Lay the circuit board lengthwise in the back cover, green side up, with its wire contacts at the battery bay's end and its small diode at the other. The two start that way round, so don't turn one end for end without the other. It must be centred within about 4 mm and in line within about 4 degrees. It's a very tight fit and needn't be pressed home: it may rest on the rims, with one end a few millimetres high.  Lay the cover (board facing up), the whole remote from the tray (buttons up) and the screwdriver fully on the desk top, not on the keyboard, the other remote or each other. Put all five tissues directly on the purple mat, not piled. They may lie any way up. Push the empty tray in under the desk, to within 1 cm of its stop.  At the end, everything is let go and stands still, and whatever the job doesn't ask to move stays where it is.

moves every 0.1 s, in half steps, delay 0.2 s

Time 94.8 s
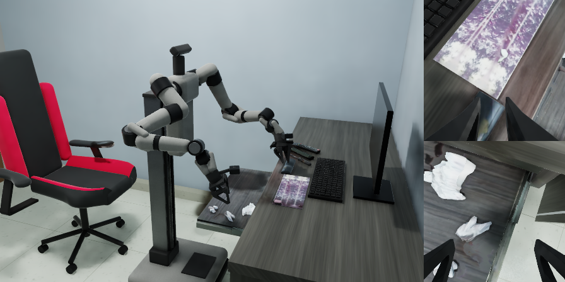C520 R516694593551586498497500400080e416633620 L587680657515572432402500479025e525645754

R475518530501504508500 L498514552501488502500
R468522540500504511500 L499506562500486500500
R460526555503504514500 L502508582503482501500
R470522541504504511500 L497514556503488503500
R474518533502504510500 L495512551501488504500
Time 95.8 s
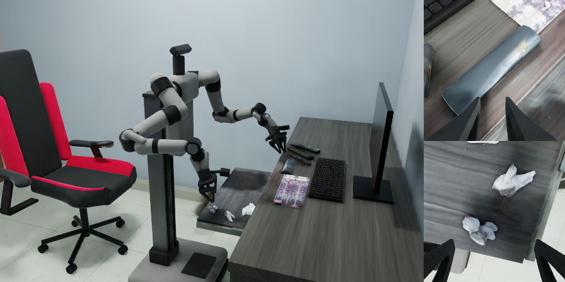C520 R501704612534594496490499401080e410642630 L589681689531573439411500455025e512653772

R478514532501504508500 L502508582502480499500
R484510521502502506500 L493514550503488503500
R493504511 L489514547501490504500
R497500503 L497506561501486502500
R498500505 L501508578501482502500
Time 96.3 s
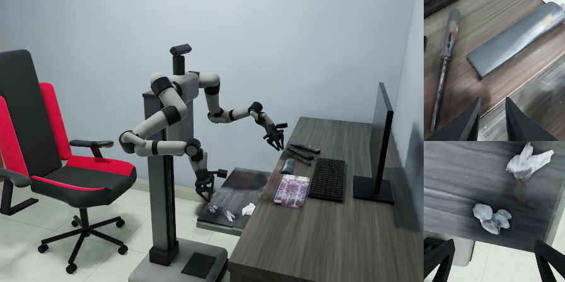C520 R497706616529595495487499401080e409645633 L589682702537573442416499445025e505656777

R500500504 L492514548501490504500
R500500504 L491512544501490504500
L495508549501488502500
L497508556501486502500e477496524
L492510541500490504500e483494523
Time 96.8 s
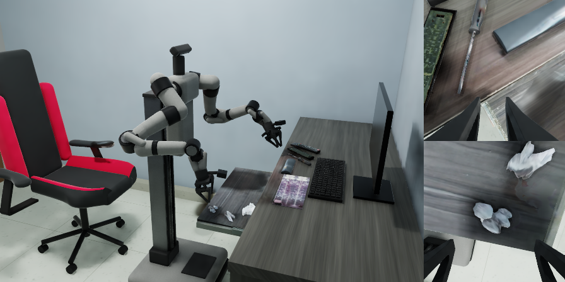C520 R497706617529596495487499401080e409645633 L590682716544573447423500436025e498657781

L496506529503494501500
L500502523502496499500
L497502520500496500500
L499502522
L497504516499496503500
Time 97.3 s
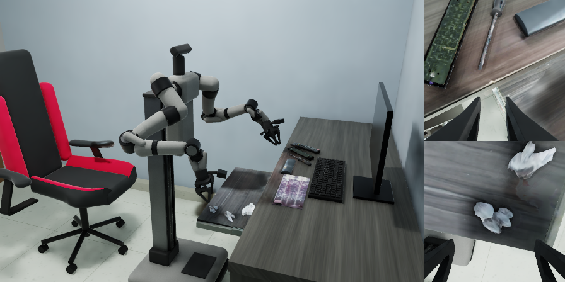C520 R497706617529596496487499401080e409645633 L590683725547573451428500431025e495657785

L497502514
L497502514500496500500
L496502512
L497504510e496492512
L498502505e502492510
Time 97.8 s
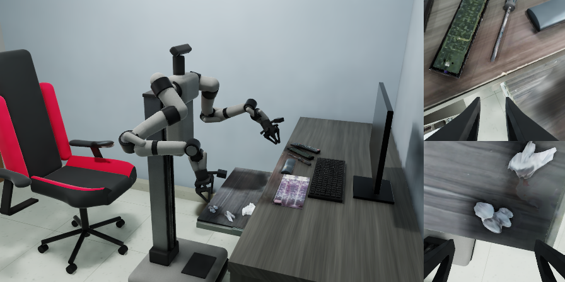C520 R497706617529596496487499401080e409645633 L590683729549573453430500428025e493657786

hold
hold
hold
hold
hold
R508520499
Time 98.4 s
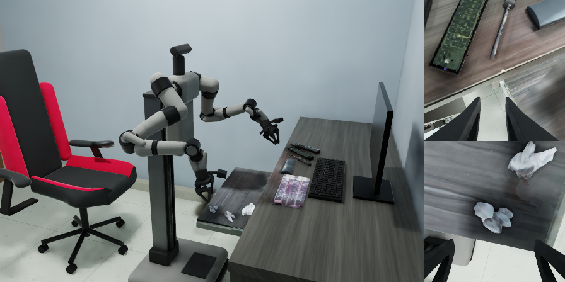C520 R497706617529596496487499401080e409645633 L590683730549573452430500428025e493657787

R515542499
R511530490
R515518482493502498500
R516522486e516512503
R513528489e515514505
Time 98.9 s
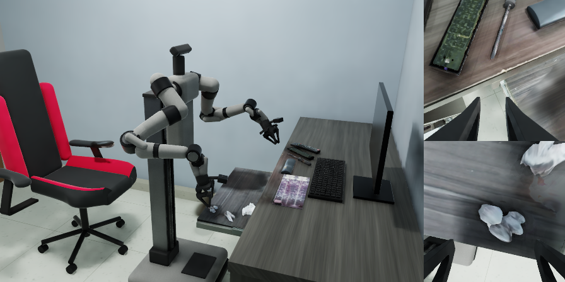C520 R499713618529596497488501401080e411646632 L590683730549573452430500428025e492657787

R514520493
R514510493
R512508491
R510510492
R508510493
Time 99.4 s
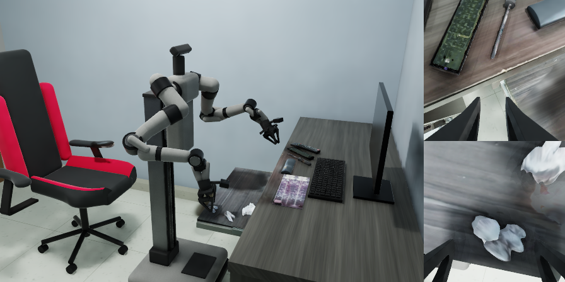C520 R500719618528596496488500401080e413647632 L590684730549573452430500428025e492657787

R508506493e506512511
R508506493e505514513
R504506499
R501506497
R502502493
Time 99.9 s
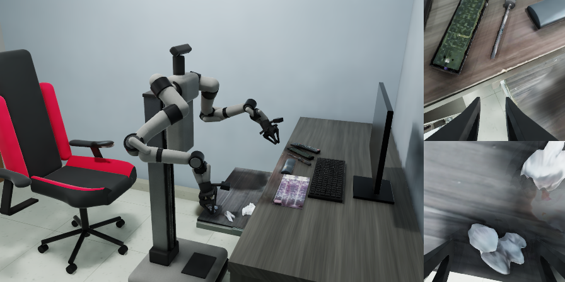C520 R501722617529596496488499401080e414649633 L590684730549573452430500428025e492657787

R502500495
R502500495
R502500495
R502500495
R502500495
R502500495
R502500495
R502500495
R502500495
R502500495
R502500495
R502500495
R502500495500502500495
R502500495500502500495
R502500493498502501491
R500500496498502501491
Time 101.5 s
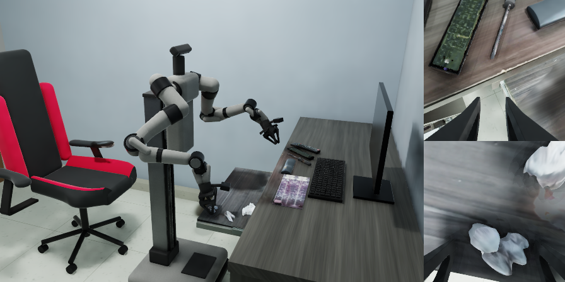C520 R501722617529596496488500401077e414649633 L590684730549573452430500428025e493657787

R499500496500502500491
R497500497500500500491
R499500496500500500491
R500498500500500500491
R500498500500500500491
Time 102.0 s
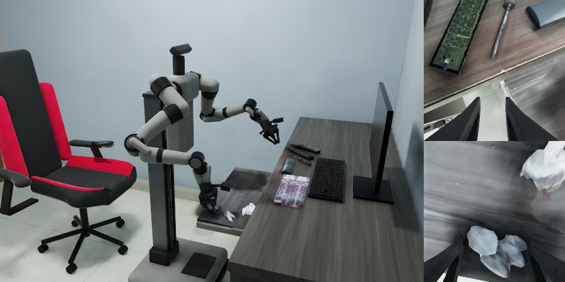C520 R501722617529596496487500401061e414649633 L590684730549573452430500428025e493657787

R499498498500500500491
R499496498500500500491
R499496498500500500495
R500498500500500500495
R503476501500500500495
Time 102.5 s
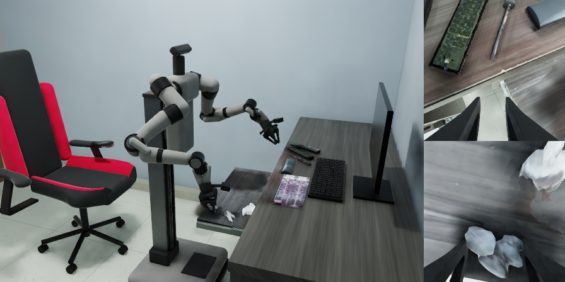C520 R501722617529596496487500401053e414649633 L590684730549573452430500428025e493657787

R507454502499498498506
R538436499500488494500
R560436501500480494500
R582428497499474492500
R591424498501474491500
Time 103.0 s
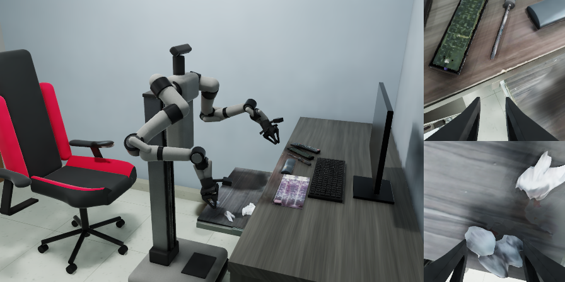C520 R505715617531595497491500400053e416648631 L590684730549573452430500428025e493657787

R588426497501474491500
R587426493498474490500
R585426492498474490500e563426440
R585426492498476490500e562424449
R571434489497480491500
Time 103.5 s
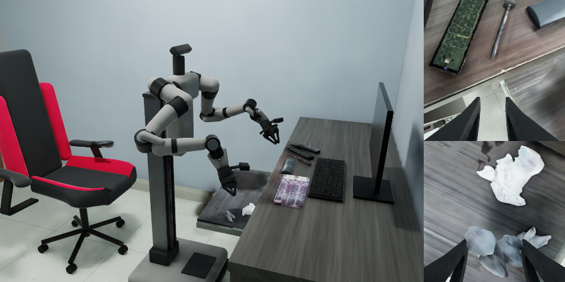C520 R525699618537593507513502401053e430638618 L590684730549573452430500428025e492657787

R560444490497484491500
R530470495499492496500
R513486500
R503496501
hold
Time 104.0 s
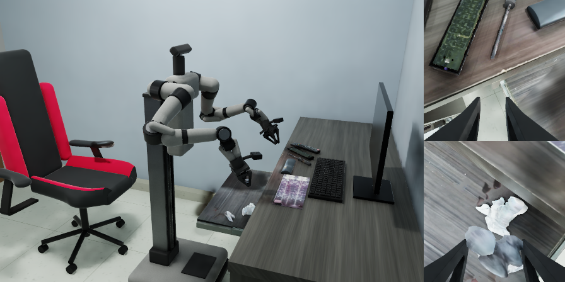C520 R538688616540591510526500403053e441627611 L590684730549573452430500428025e492657787

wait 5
R523498504500504500500
R548498508500508500500
R572492510499512496500
R580486509499514496500
R574488509500512496500
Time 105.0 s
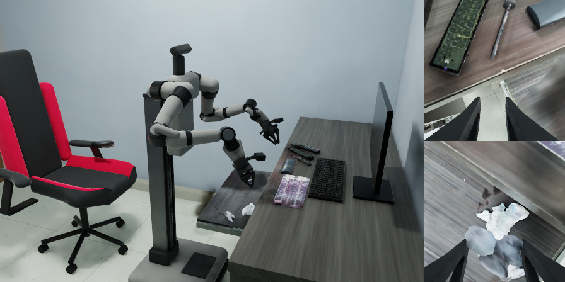C520 R545689617540591509522500402053e447631613 L590684730549573452430500428025e493657787

R572490510500512496500
R574492509499514498500
R576492515500514500500e579502528
R578490516499514498500e577494529
R580488513499514496500
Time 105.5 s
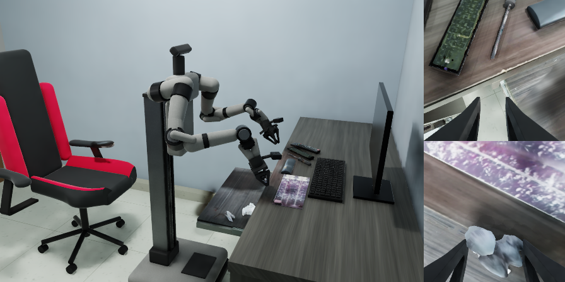C520 R563689619541591504510500400053e465636620 L590684730549573452430500428025e492657787

R580488515500512496500
R579490518501512497500
R580490513501514497500
R582488514500512496500
R576490515499512496500
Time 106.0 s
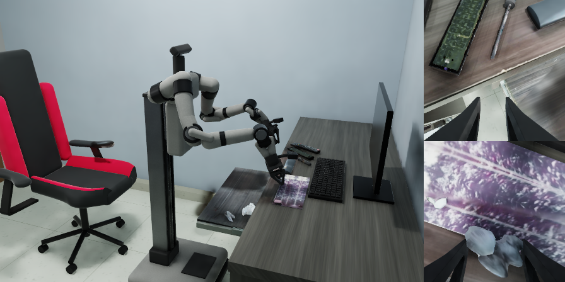C520 R579688621541591499499500400053e481634628 L590684730549573452430500428025e493657787

R566490512499512496500
R555490512500510496500
R545492507501508497500
R534492505
R524498506
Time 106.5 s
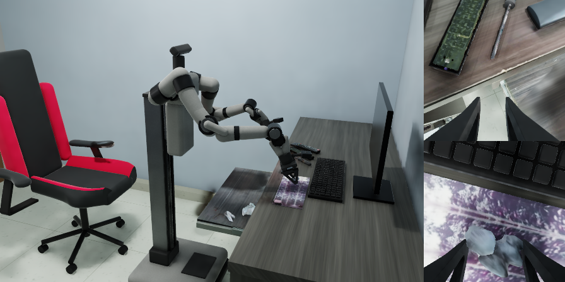C520 R594689623542591494490499401053e497628638 L590684730549573452430500428025e493657787

R514506503501502497500
R508512499e507502514
R507514502
R509514507504502499500
R505520507
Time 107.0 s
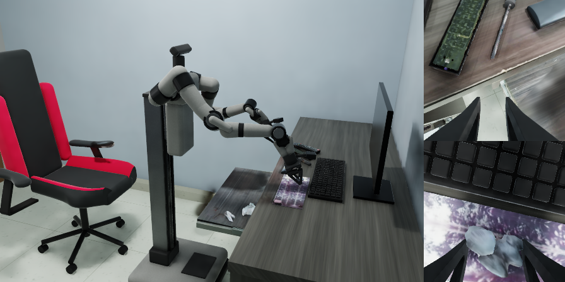C520 R598689623543590493488498401053e502624642 L590684730549573452430500428025e493657787

R506512500501504497500
R509498501
R504496500
hold
hold
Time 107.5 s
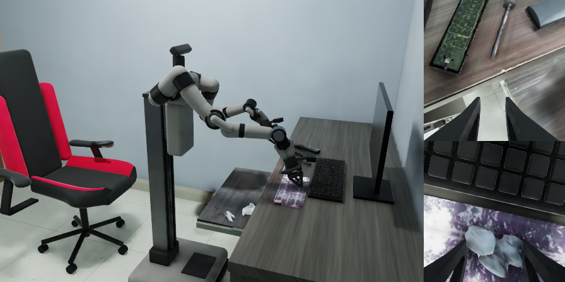C520 R599693624543590494487499401053e503623644 L590684730549573452430500428025e493657787

R499500498500502500516
R499498498500502500516
R499500498500500500511
hold
hold
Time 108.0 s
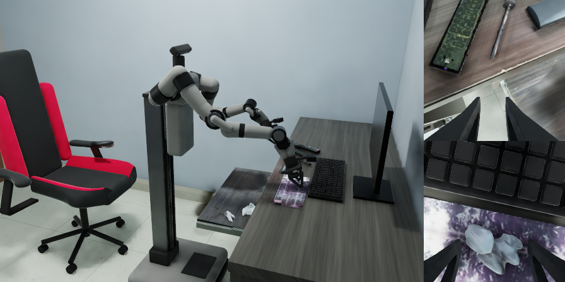C520 R599693624543590493486499401067e503624644 L590684730549573452430500428025e493657787

hold
R492476503500500500516
R486452503500500500516
R459458487499500503509
R436476470
R431502470498502505500
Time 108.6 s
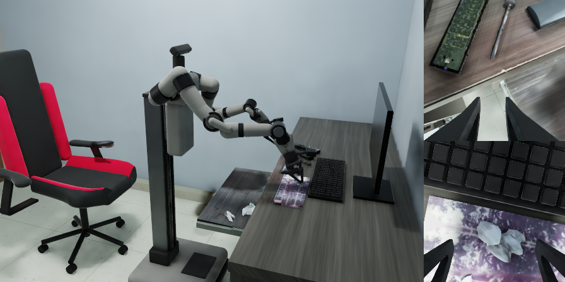C520 R599685625545589495487501401082e500627642 L590684730549573452430500428025e493657787

R431518468498504505500
R433516467
R427516463
R449516472e464532494
R450518474500504504500e465530498
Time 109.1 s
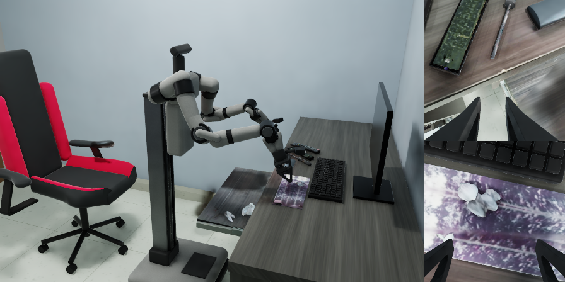C520 R583683619545589494486500401082e486638634 L590684730549573452430500428025e492657787

R444512480
R430514473
R448516470498504505500
R449518478
R444512480
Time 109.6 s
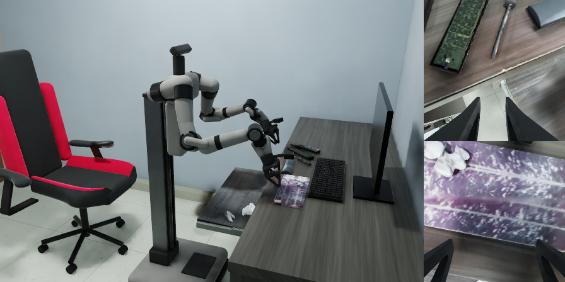C520 R569687611543590492484499401082e474645631 L590684730549573452430500428025e492657787

R426518468501502502500
R447518479
R449520489501502504500
R441516490501504502500
R425522481
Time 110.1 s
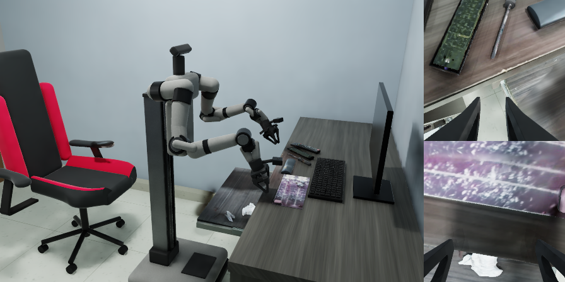C520 R558689607544589492483500402082e462649628 L590684730549573452430500428025e492657787

R419536487500504506500
R422534490501506504500
R426532495501506502500
R425536500501506504500
R427538505503506503500
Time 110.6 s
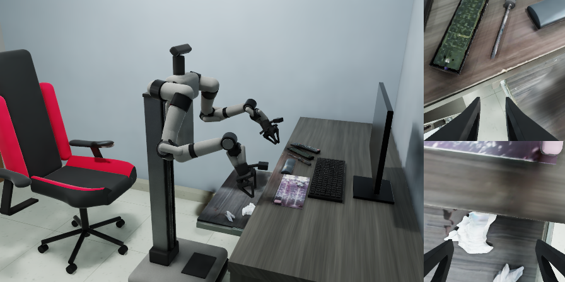C520 R542693603543590489478499402082e449653630 L590684730549573452430500428025e492657787

R429536505503506501500
R455524506
R458522507501502502500
R458516503500504500500
R452522503
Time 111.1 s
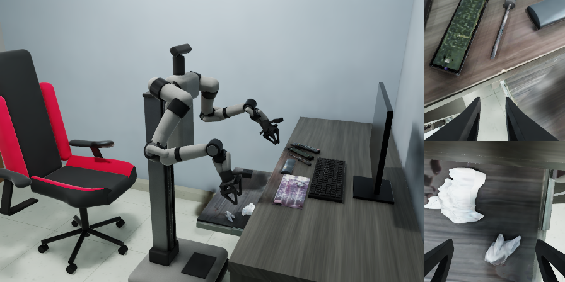C520 R527701603541590488473499404082e435657635 L590684730549573452430500428025e492657787

R459524509503502501500
R474512505
R480510503500502500500
R482508502
R482508502
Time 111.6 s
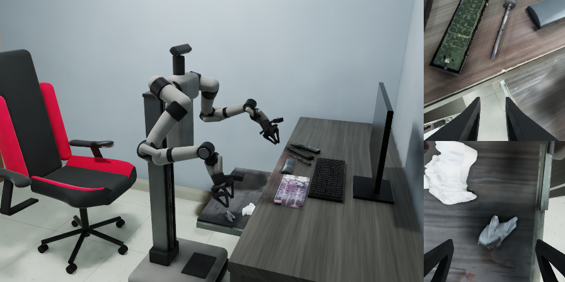C520 R518705603541590486470499405082e427658638 L590684730549573452430500428025e492657787

R484506502
R485506501502502499500
R486506503
R487506505
R491502503e488492496
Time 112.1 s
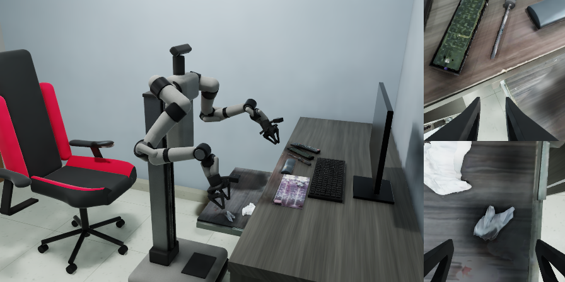C520 R514706603541590486469499405082e424658640 L590684730549573452430500428025e492657787

R494500502
R497500497
hold
hold
hold
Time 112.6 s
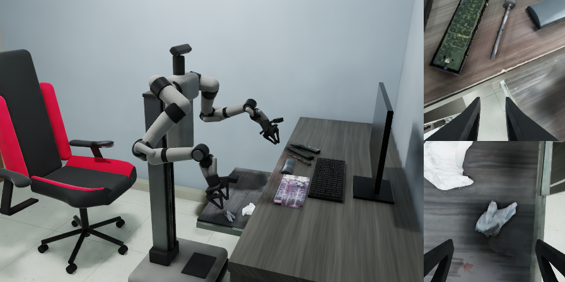C520 R513707604542590487469501405082e422658640 L590684730549573452430500428025e492657787

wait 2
R509520497
R518538491498498501500
R512530493
R517516489
R520520491499496498500
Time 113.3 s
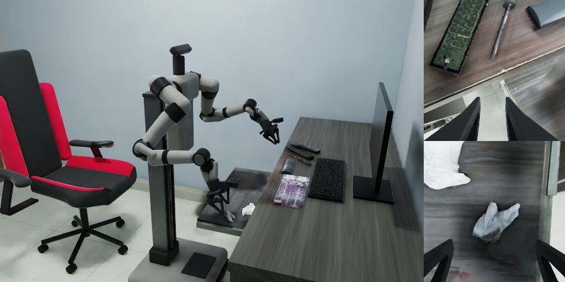C520 R514713603541590487469500405082e423657639 L590684730549573452430500428025e492657787

R516526492
R514518493
R514508497
R512506498
R510508498
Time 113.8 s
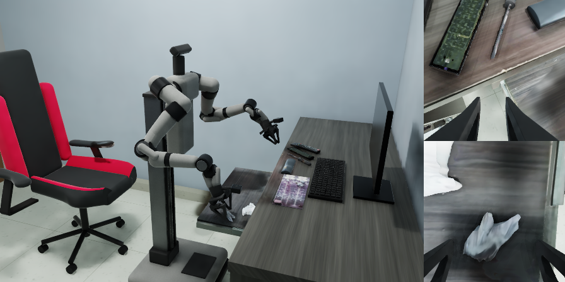C520 R517718601541590487470499404082e425657637 L590684730549573452430500428025e492657787

R510512498
R508506499
R507502502
R507502502
R507506502
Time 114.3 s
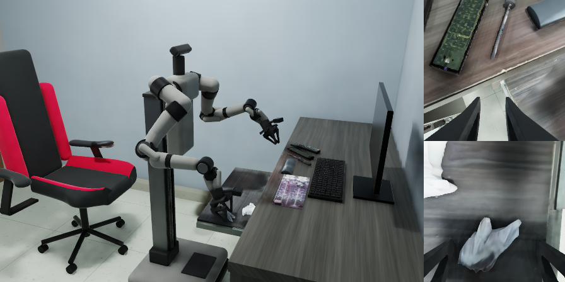C520 R518721601541590486470499404082e426657636 L590684730549573452430500428025e492657787

R506504500
R507500502
R505500502e507506506
R504500500
hold
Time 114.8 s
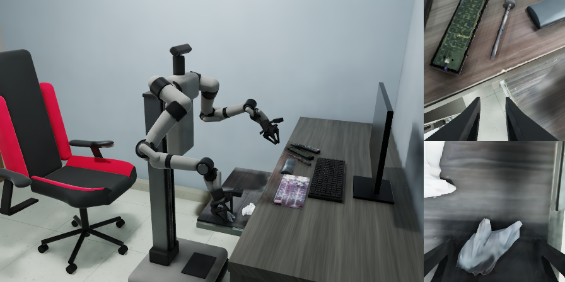C520 R518722601541590487471499404082e426657636 L590684730549573452430500428025e492657787

hold
hold
R503500501500498500460
R503500501500498500460
R503500501500500500460
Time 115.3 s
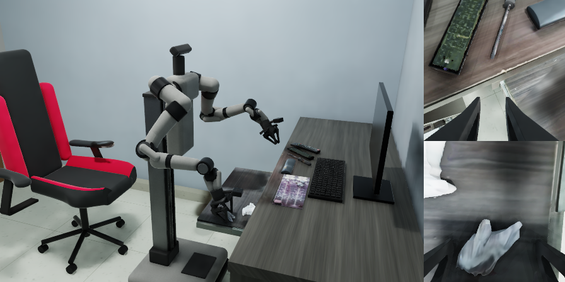C520 R518722601541590486471499404075e426657637 L590684730549573452430500428025e493657787

R500498500501500502460
R502498499500502500467
R500496500500500500470
R500496500500500500471
R500498500501500502471
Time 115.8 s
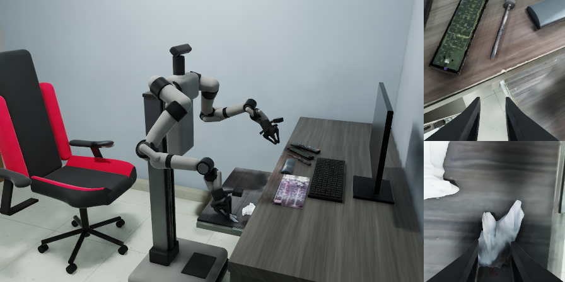C520 R518722601542590487472499404029e427657637 L590684730549573452430500428025e493657787

R500500500501500502471
R504474499
R506454500
R530428493498500494490
R549420488497500492490
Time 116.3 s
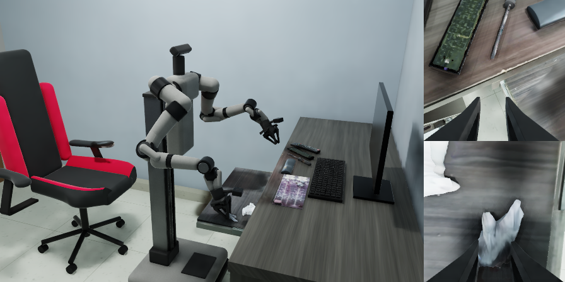C520 R518720601540591488472499404029e428657636 L590684730549573452430500428025e493657787

R565410486497500491490
R571406484497500491490
R569408485497500491490
R568412488498500490490
R554430491499500492490
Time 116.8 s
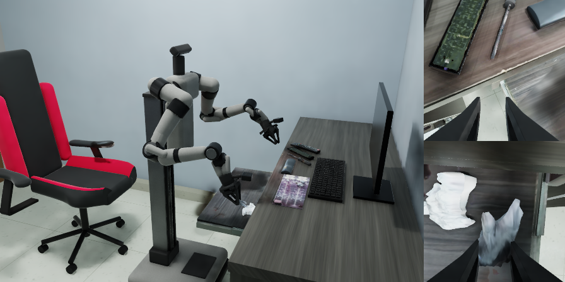C520 R530701599544589486472499404029e436656633 L590684730549573452430500428025e493657787

R543444495
R522474501
R510490505
R501500504
R500502504
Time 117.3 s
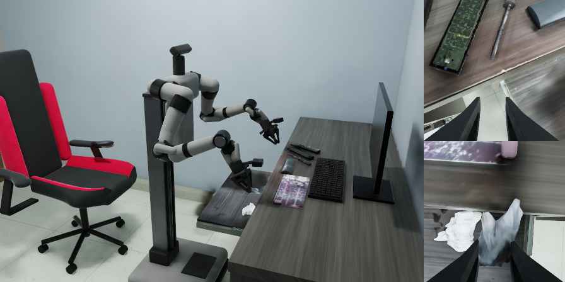C520 R540687596549586484472499404029e446654630 L590684730549573452430500428025e492657787

R500504504
R500504504
R500502504
hold
hold
R514498493499494498490
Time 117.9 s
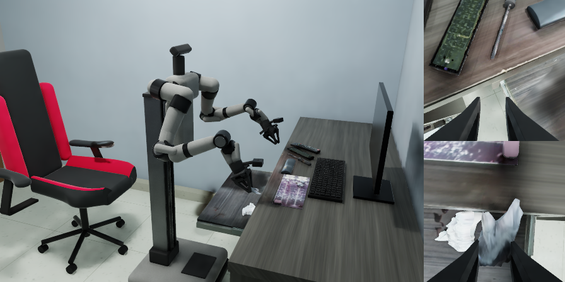C520 R540687597548586485472499404029e446653629 L590684730549573452430500428025e492657787

R529498485499486496490
R547492472498478494490
R558486460496472495490
R564484453496472495490
R567480450495474493490
R554478461495480493490
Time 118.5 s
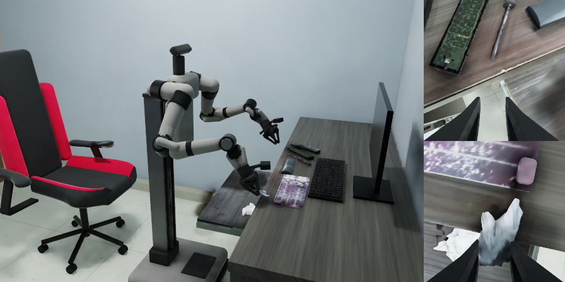C520 R550689594552585496489502401029e449644621 L590684730549573452430500428025e492657787

R556478467496482495490
R562486466497482497490
R564482466498484494490
R566480476499486492490
R557490481498488494490
